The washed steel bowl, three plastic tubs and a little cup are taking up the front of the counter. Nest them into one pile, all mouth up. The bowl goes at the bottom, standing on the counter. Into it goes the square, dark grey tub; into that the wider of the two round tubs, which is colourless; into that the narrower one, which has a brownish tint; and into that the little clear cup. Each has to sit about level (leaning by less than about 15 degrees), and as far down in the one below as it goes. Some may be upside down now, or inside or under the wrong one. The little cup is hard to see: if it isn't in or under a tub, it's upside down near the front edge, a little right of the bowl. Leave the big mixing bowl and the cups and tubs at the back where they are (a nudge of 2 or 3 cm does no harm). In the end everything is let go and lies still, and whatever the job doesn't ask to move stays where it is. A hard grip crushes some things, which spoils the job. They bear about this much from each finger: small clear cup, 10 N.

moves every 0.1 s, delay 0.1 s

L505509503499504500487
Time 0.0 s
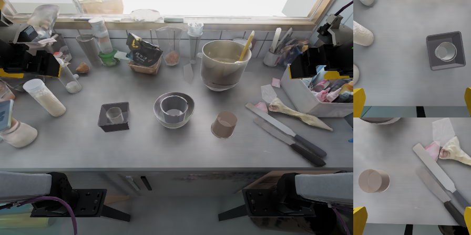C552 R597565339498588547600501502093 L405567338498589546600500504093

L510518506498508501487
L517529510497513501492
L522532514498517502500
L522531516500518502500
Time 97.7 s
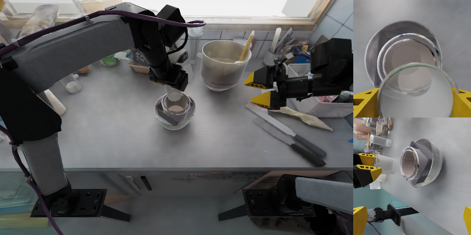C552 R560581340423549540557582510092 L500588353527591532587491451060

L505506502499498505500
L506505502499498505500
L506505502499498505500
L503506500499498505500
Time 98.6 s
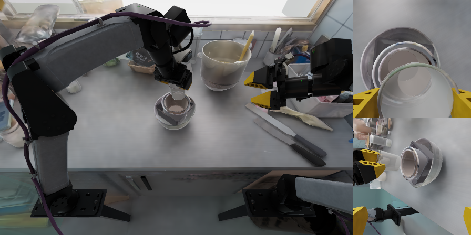C552 R560581340423549540557582510092 L504589355527591532587491451060

L499504497500499505500
L499503498500499503500
L498502499
hold
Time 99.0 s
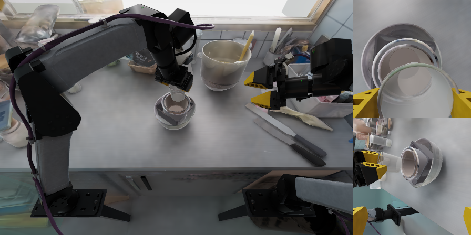C552 R560581340423549540557582510092 L504590354523592531587494452060

hold
hold
hold
L498504501505499502500
L496507501511499504500
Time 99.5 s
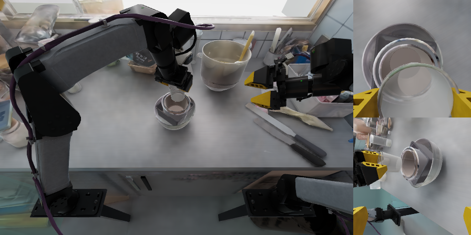C552 R560581340423549540557582510092 L503591354522592532588496452060

L498509502511500503500
L503498505512501498500
L508489510512501493500
L507490511510500492500
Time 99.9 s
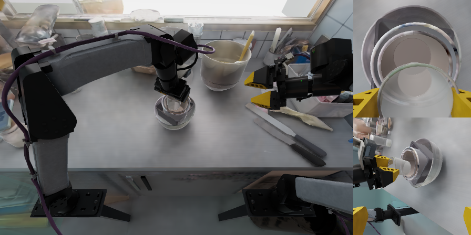C552 R560581340423549540557582510092 L501600353514593533588504453060

L506499510508501493500
L506506509507501494500
L505500508507501494500
L506496509507501494500
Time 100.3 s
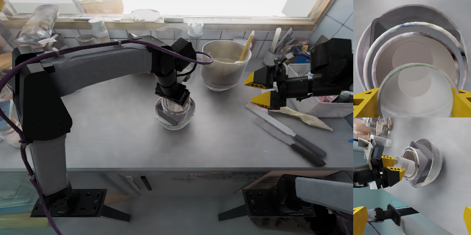C552 R560581340423549540557582510092 L501607353514593535588505453060

L507493510508501493500
L506495510507501494500
L505496508507501494500
L505492508507501494500
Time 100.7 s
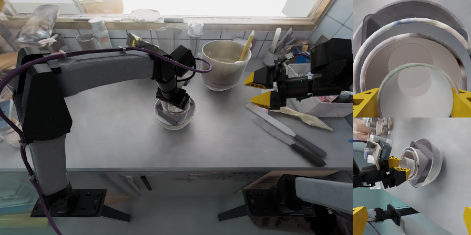C552 R560581340423549540557582510092 L501611354515592536588504453060

L505492508506501494500
L504490508506501495500
L504493507505501495500
L503496506505502496500
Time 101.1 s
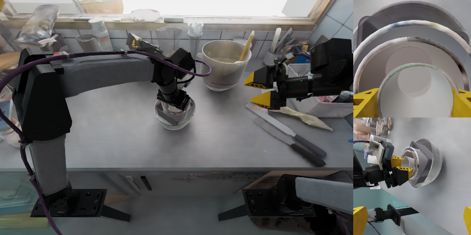C552 R560581340423549540557582510092 L502613355516591537588504453060

L502496505504502496500
L502496504504502497500
L501496504503502497500
L501496504503502498500
